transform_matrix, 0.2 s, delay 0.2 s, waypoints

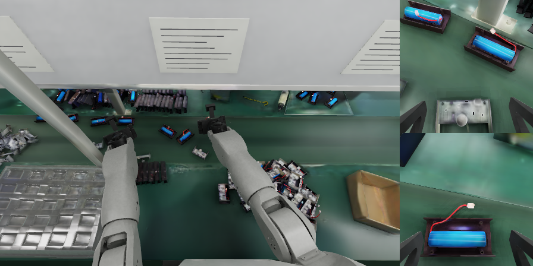R 710 4 26, 68 14 -72, 21 -98 1, 89. L 631 439 35, 62 36 -70, 50 -86 0, 89. Base. Head 0 60. Camera 163 62 878, 49 -1 -87, 0 -100 1
right matrix: 0.700 0.206 0.684 0.710 0.154 -0.979 0.137 0.004 0.698 0.009 -0.716 0.026; gripper: 0.089
left matrix: 0.606 0.504 0.616 0.631 0.353 -0.864 0.360 0.439 0.713 -0.001 -0.701 0.035; gripper: 0.089
base: 0.000 0.000 0.000
head: 0.000 1.053

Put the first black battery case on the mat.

right matrix: 0.704 0.208 0.679 0.720 0.156 -0.978 0.138 0.009 0.693 0.009 -0.721 0.016
left matrix: 0.612 0.502 0.611 0.617 0.351 -0.865 0.359 0.443 0.709 -0.005 -0.705 -0.001
base: 0.000 0.000 0.001
head: 0.000 1.057
